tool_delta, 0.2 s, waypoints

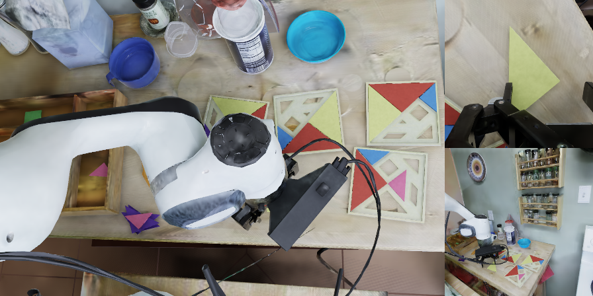R -103 833 157, -3 100 -3, -67 -4 -74, 77. Camera 856, -22 93 30, 97 23 0

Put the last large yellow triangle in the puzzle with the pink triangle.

R503489493505500503499
